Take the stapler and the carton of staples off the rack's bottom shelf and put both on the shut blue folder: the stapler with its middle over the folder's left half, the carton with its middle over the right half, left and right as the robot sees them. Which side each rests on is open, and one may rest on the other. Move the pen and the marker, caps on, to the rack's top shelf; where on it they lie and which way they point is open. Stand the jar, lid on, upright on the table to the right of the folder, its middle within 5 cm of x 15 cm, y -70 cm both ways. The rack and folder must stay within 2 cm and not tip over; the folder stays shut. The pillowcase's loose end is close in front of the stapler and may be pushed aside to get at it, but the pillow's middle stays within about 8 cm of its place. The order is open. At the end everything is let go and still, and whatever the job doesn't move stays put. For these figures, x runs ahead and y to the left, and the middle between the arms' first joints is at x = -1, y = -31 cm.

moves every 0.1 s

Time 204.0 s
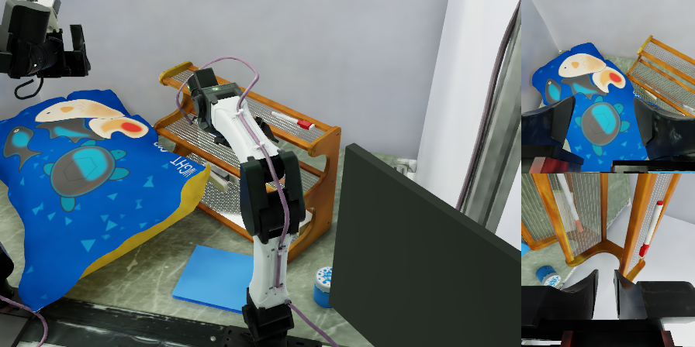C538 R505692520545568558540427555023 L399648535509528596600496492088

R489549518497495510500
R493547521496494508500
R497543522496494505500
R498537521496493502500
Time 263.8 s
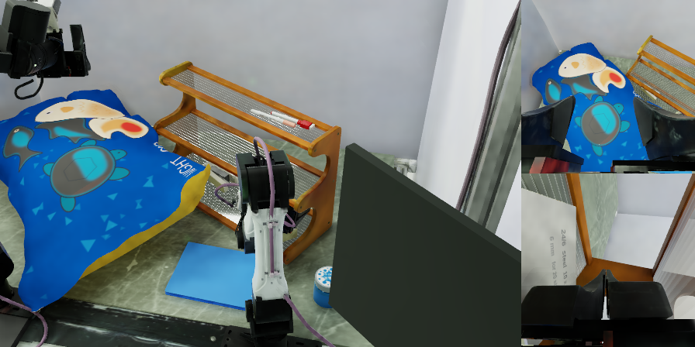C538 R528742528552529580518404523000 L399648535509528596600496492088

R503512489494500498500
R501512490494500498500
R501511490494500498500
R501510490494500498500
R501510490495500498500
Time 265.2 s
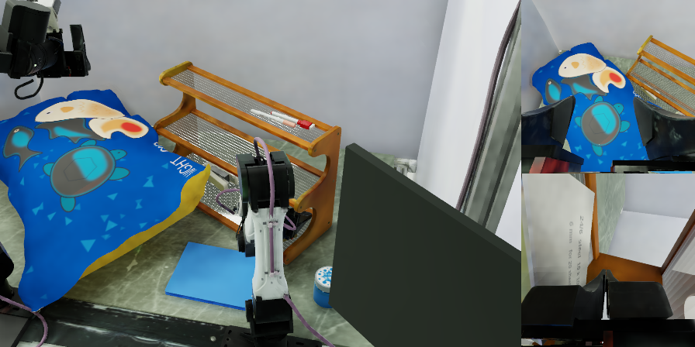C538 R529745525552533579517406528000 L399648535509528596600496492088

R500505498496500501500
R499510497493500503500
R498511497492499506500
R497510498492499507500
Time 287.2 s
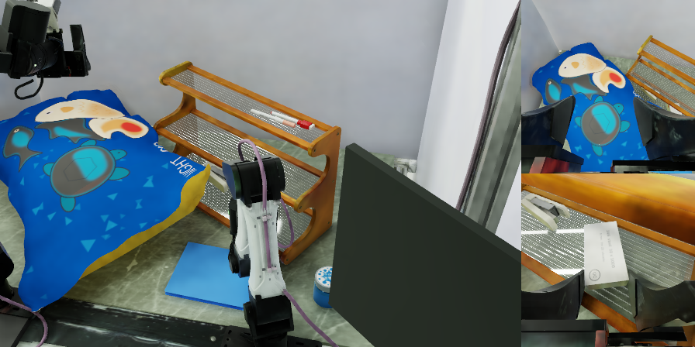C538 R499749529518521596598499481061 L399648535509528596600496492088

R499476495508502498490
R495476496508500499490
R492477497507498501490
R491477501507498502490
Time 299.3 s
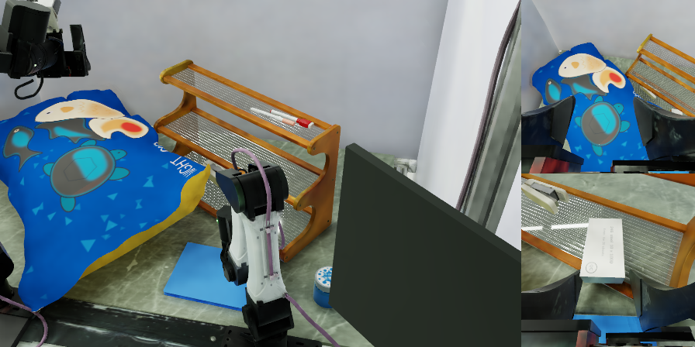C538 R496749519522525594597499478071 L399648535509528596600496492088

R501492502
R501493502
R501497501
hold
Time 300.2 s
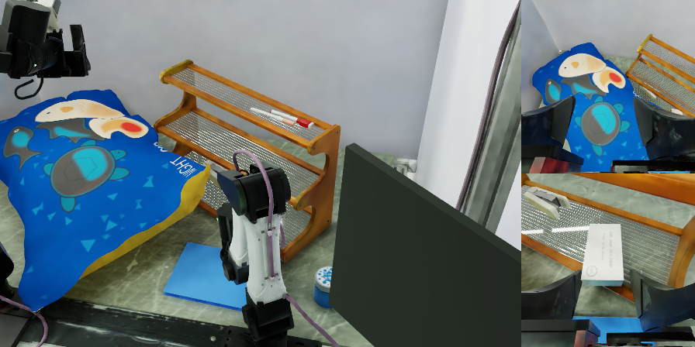C538 R496747520523523595597499477074 L399648535509528596600496492088

R500502508
R499501512
R498500517
R498500519501499501500
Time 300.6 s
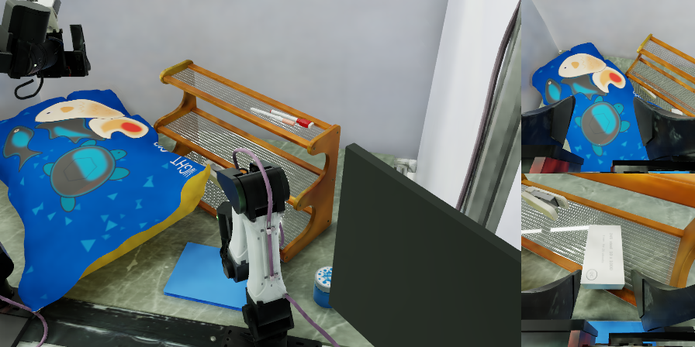C538 R497747522524524594597498476076 L399648535509528596600496492088

R498500516
R497500514502498501500
R497499514503497501500
R497497515504497501500
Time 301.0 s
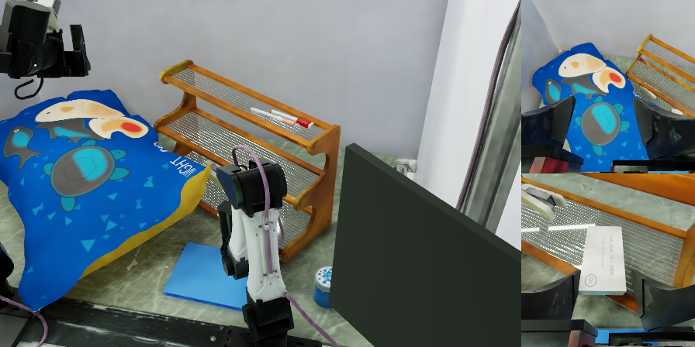C538 R497749524524525594597497476076 L399648535509528596600496492088

R498496514504498502500
R499496513503500502500
R498496511503500502500
R498496509503499502500
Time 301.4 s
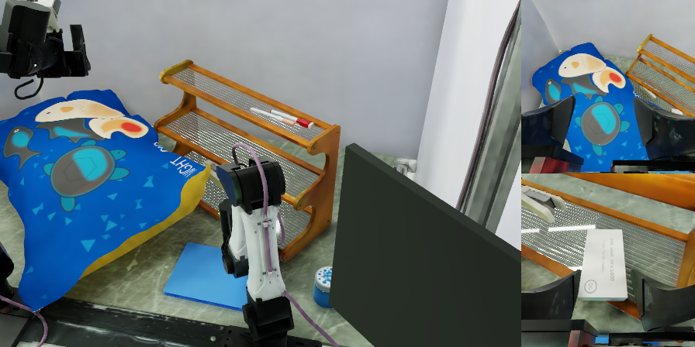C538 R497749525524524594597497476076 L399648535509528596600496492088

R499497507502499502500
R499497506502499502500
R498497507503499502500
R497497506503499502500
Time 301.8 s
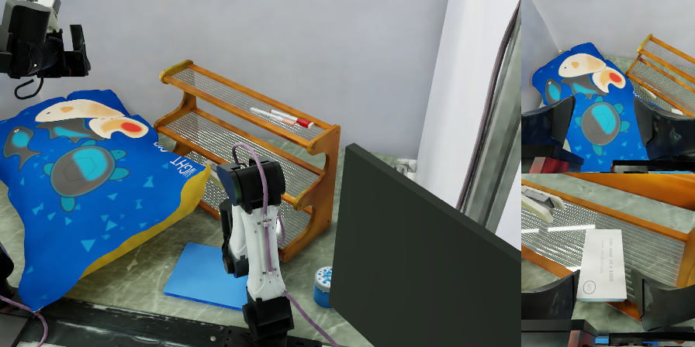C538 R498750526525524594597497475076 L399648535509528596600496492088

R497496506503499502500
R498496505
R498496504
R499497502
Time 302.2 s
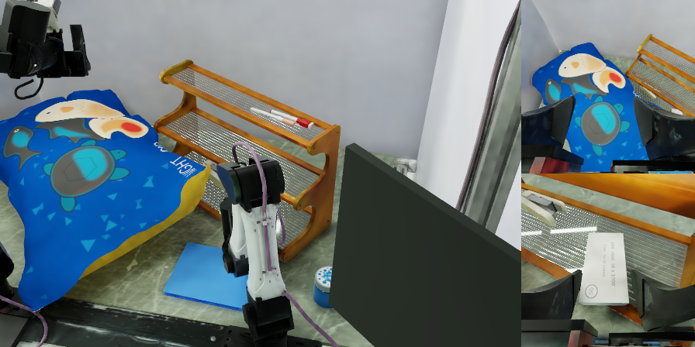C538 R497749527524522595597499476076 L399648535509528596600496492088

hold
hold
R500501500499500500472
R500501500499500500472
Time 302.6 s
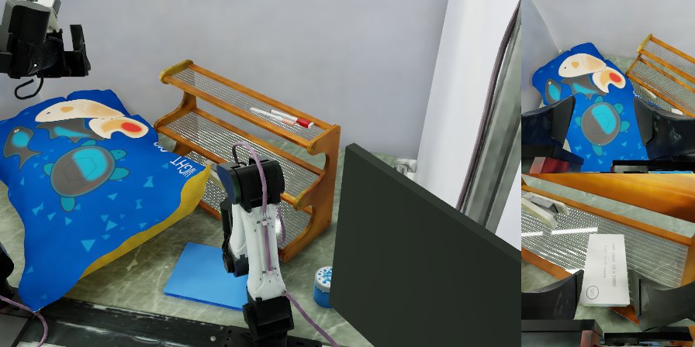C538 R497748527523522595597499476064 L399648535509528596600496492088

R500501500499500500480
R500501499499500500490
R500501499499500500490
R500501499499500500490
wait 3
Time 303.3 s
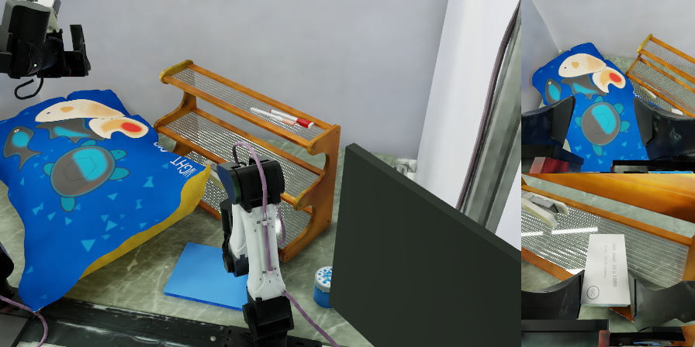C538 R497748527523522595597499476059 L399648535509528596600496492088

hold
hold
hold
hold
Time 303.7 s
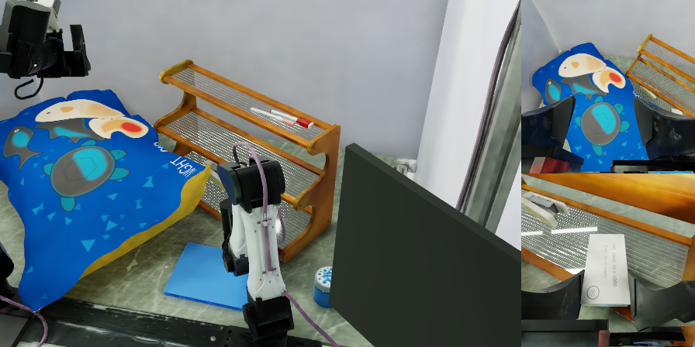C538 R497748527523523595597499476059 L399648535509528596600496492088

R501500499
R501498499500500499490
R501494496500501498490
R502490494500502497490
R502485487500504497490
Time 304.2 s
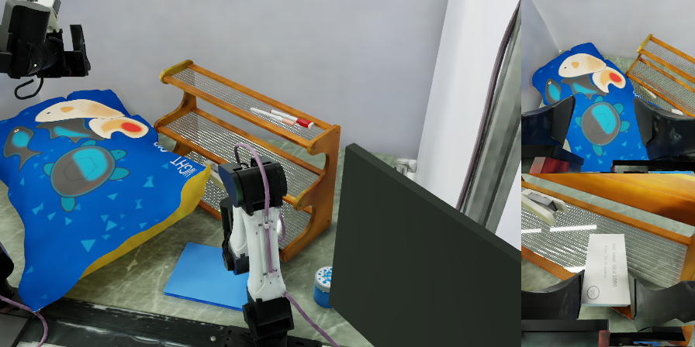C538 R497748526523525594597497476059 L399648535509528596600496492088

R504481481501507497490
R502479469502509498490
R503478461502511499490
R505482467503511500490
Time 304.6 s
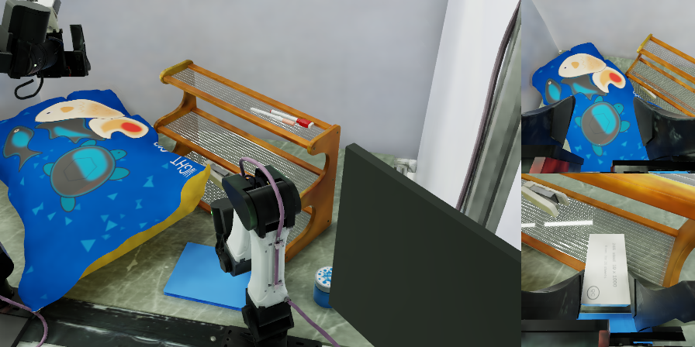C538 R495744518525527593597494475059 L399648535509528596600496492088

R508489464501513500490
R510497461499514499490
R509503453496514498490
R509505451498514500490
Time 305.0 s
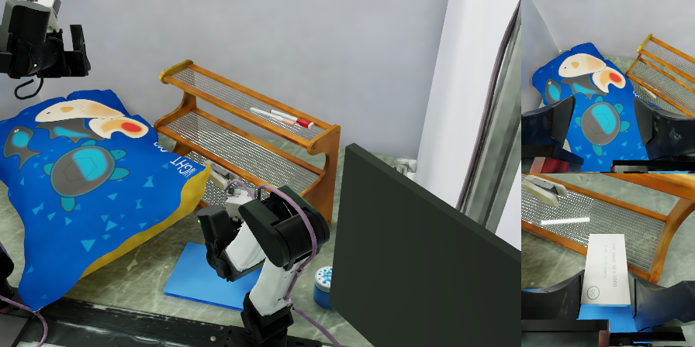C538 R493742507529530591596495471059 L399648535509528596600496492088

R511509450500516501490
R513512456501516500490
R515505457507513498490
R516493460514511497490
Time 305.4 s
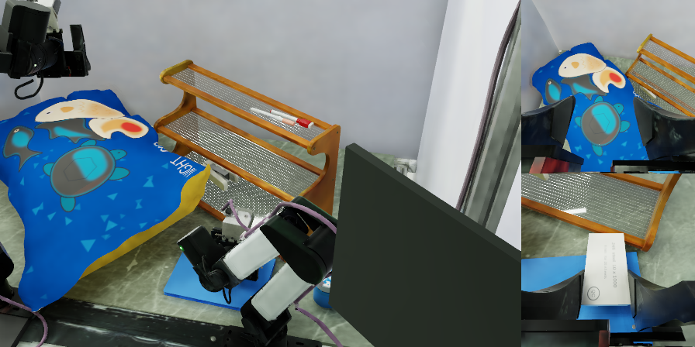C538 R491748493532536588595495468059 L399648535509528596600496492088

R510481469521506498490
R506473480525502498490
R505480492522502498490
R504486500519501497490
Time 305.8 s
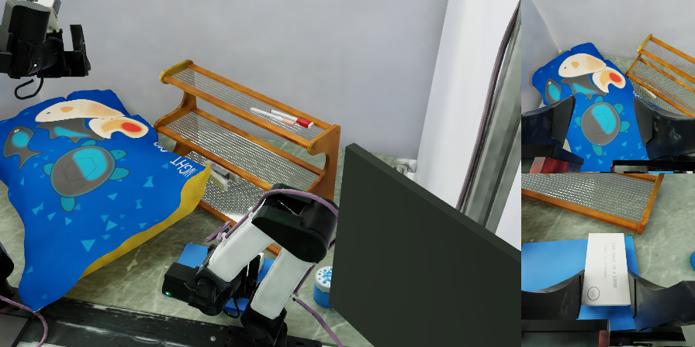C538 R490749484531530590595499468059 L399648535509528596600496492088

R501486506517501498490
R496487509516499500490
R495490509514499499490
R494493509512498499490
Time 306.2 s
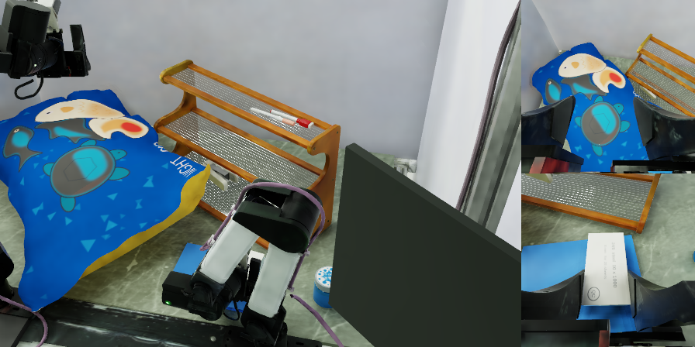C538 R490750484532527591594503466059 L399648535509528596600496492088

R497492507511498497490
R499494506510498497490
R503496504509499495490
R505496503509499493490
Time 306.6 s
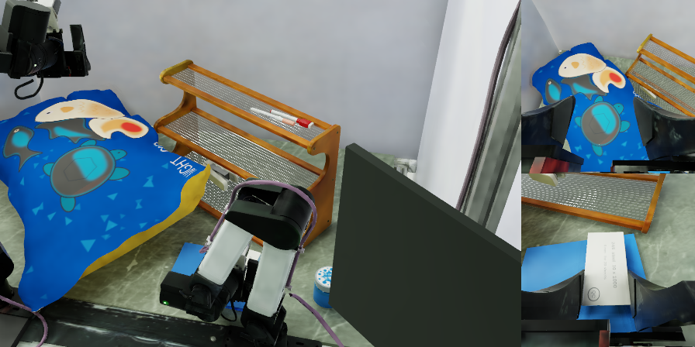C538 R488750485531524592594505467059 L399648535509528596600496492088

R507498502506499492490
R508499500504499492490
R508499500503499493490
R508499499502499492490
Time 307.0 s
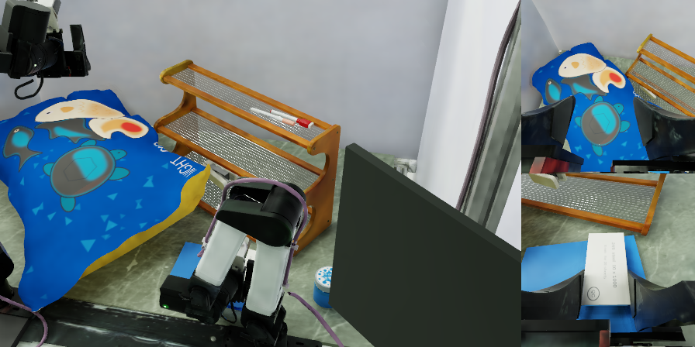C538 R488751486531522593594504467058 L399648535509528596600496492088

R508499500502499493490
R508499500502499493490
R508499499502499493490
R508499499502499494490
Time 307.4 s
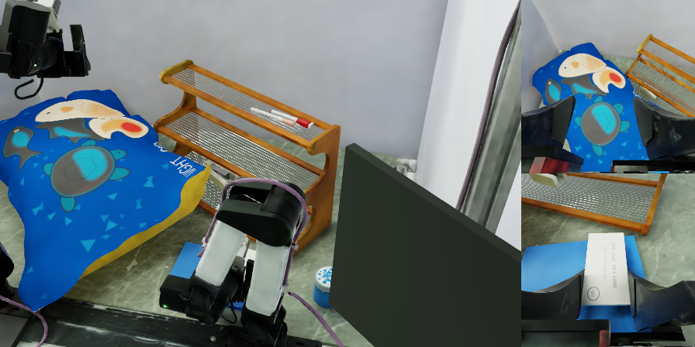C538 R488751486531521593595503467058 L399648535509528596600496492088

R508499499502499494490
R507499499502499495490
R506499499502499495490
R504499499501500496490
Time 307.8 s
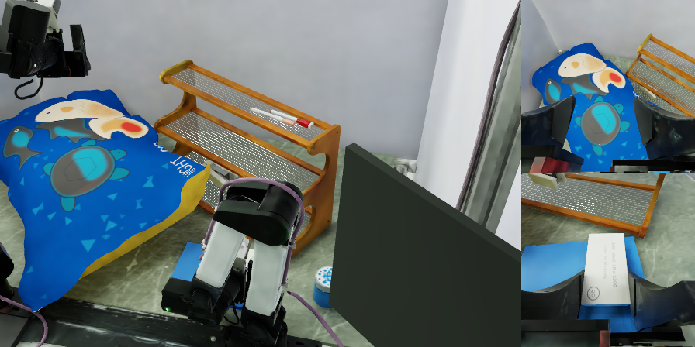C538 R490751486531519593595501468058 L399648535509528596600496492088

R502499500
hold
hold
hold
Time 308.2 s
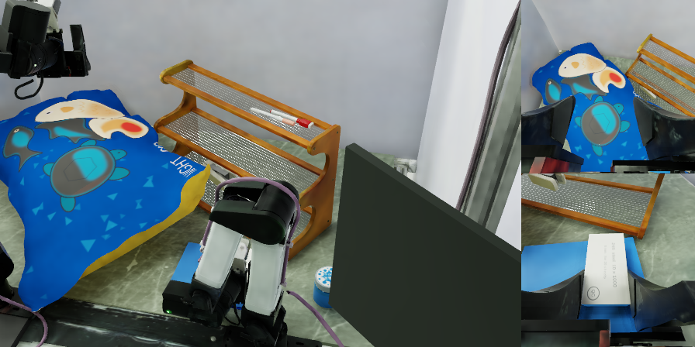C538 R490751486531517593595500468058 L399648535509528596600496492088

R500499500500500500514
R499499500500500500513
R498499501500500501524
R497499501501500503514
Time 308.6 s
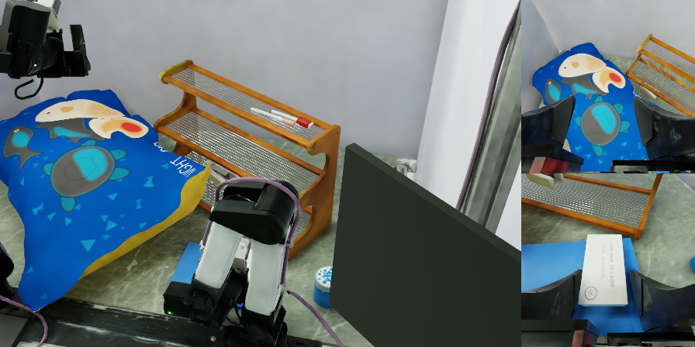C538 R491751485532517593595497468078 L399648535509528596600496492088

R495499502502500504510
R495499502502500504500
R497497501501500502500
R499495501500500500500
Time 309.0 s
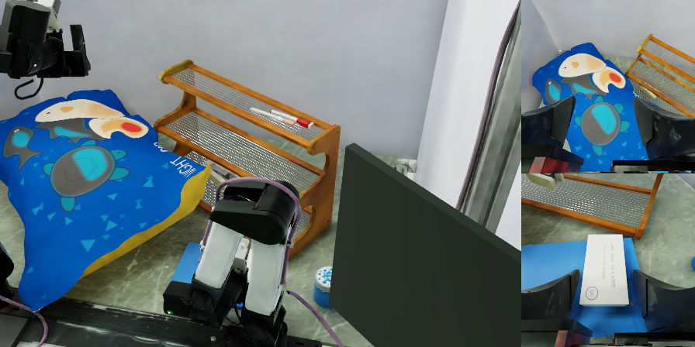C538 R491750485532517593595499468083 L399648535509528596600496492088

R501487499498499497500
R504480498495499494500
R501476496492500493500
R497477495490500493500
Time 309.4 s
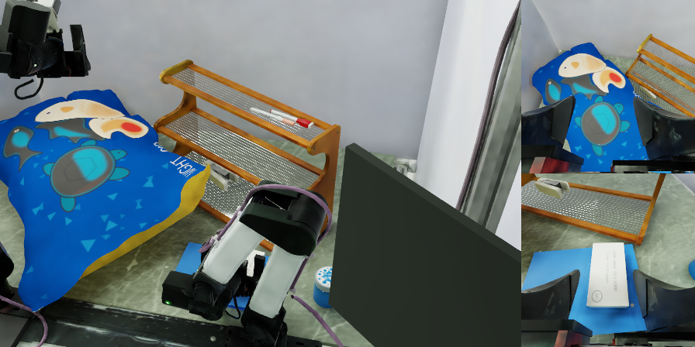C538 R489744486530518594595500469083 L399648535509528596600496492088

R486486493487501493500
R478495491485502496500
R469503490483502495505
R464508489482502494505
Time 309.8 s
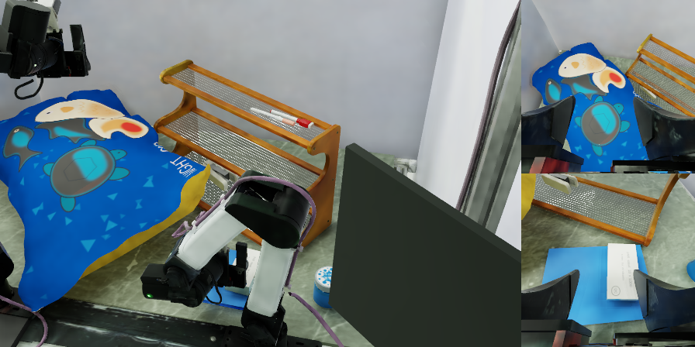C538 R480740485532525591595492469086 L399648535509528596600496492088

R476509490485502496500
R476510490485502496500
R474511489485501495500
R465513489483500494500
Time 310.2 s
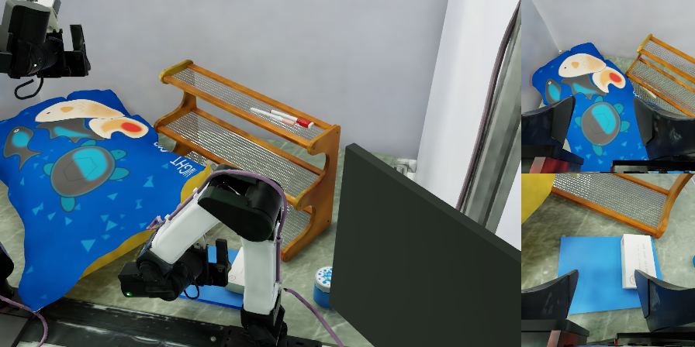C538 R470741485533534588594486470087 L399648535509528596600496492088

R461515489483498493500
R467517488482498493500
R473518488483498492500
R483515489486499493500
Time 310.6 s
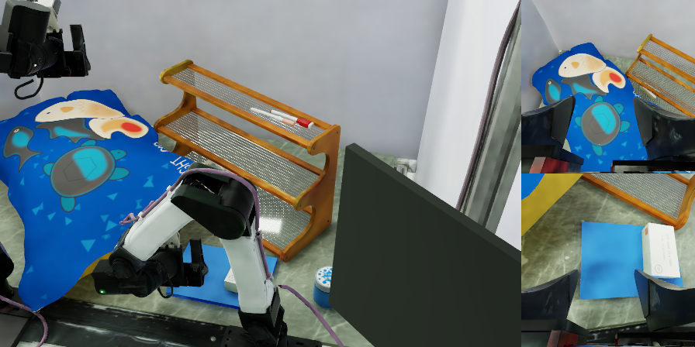C538 R458745484532542585594480474087 L399648535509528596600496492088

R487516491488499495500
R491517492489498497500
R492517493490498498500
R492518494491499500500
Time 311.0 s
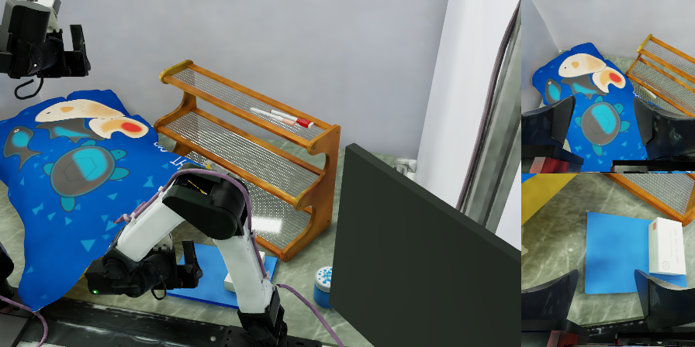C538 R456748483532547582594475477087 L399648535509528596600496492088

R493519495493499501500
R495519496493500502500
R496516496494500501500
R500517495494500500500
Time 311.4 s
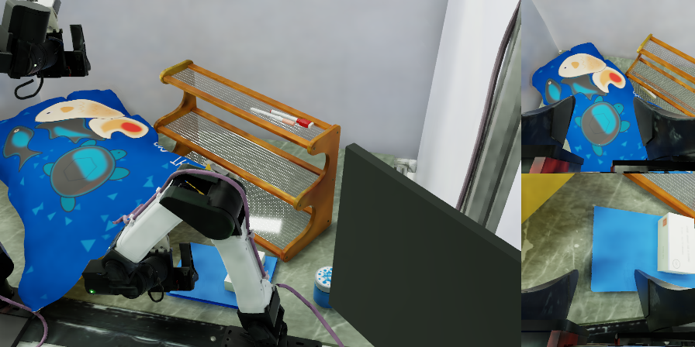C538 R453750482530549582595477479087 L399648535509528596600496492088

R504518495495501499500
R505516495495501498500
R508514495496501497500
R510512496497501497500
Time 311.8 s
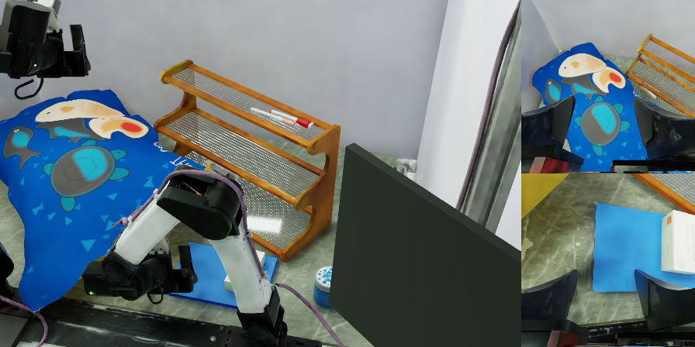C538 R453752482530549582595477479087 L399648535509528596600496492088

R510511496497501497500
R509510496497501497500
R507509496497501497500
R507509496497501497500
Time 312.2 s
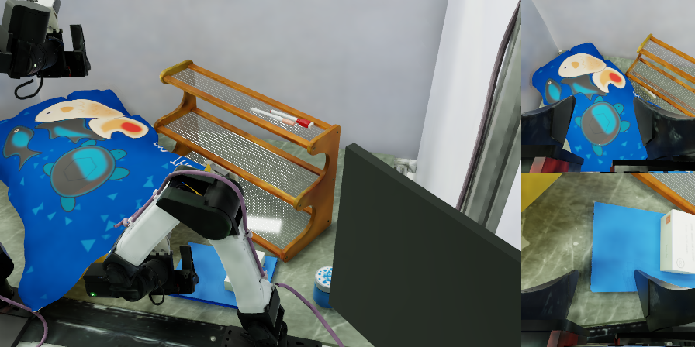C538 R453752482530549582595476479087 L399648535509528596600496492088

R507508496497501497500
R507508496497501498500
R506507496497501498500
R505506497497501499500
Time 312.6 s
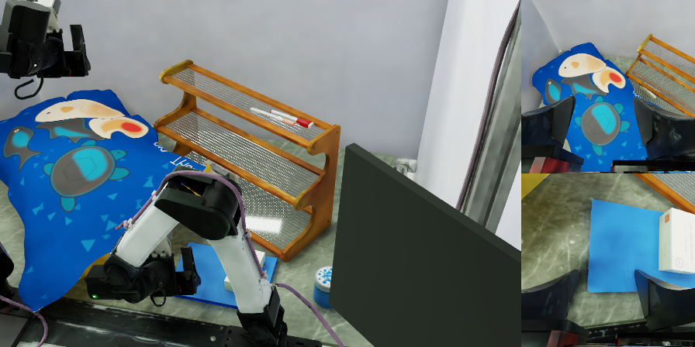C538 R455753482531550581594474479087 L399648535509528596600496492088

R502504498
R502502499
hold
hold
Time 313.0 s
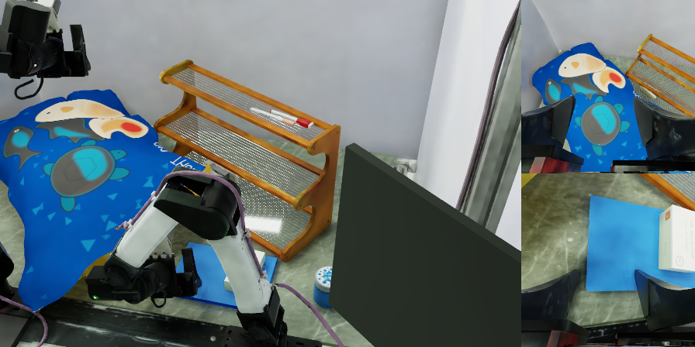C538 R455754481531551580594474479087 L399648535509528596600496492088

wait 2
R501499500
R503498500
R505498500
R507498499
R509497499
R509497499
